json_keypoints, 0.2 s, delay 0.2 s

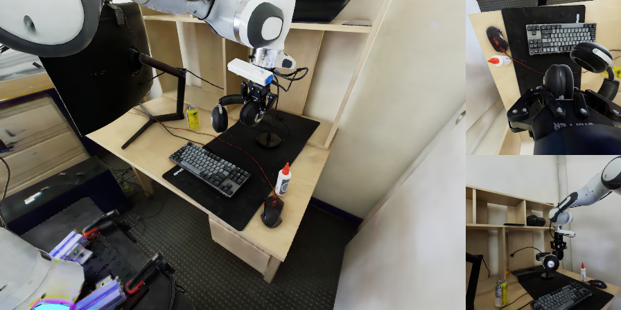R 699 -121 239, -5 13 -99, 15 98 12, 55. Camera 161 -418 555, 62 45 -65, 58 -81 -1
{"arm": {"points": [705.1, -136.4, 357.8, 693.0, -157.6, 234.5, 704.3, -84.2, 243.5]}}

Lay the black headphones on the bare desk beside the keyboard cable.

{"arm": {"points": [684.2, -103.5, 347.3, 673.7, -102.8, 226.4, 680.9, -68.6, 231.2]}}
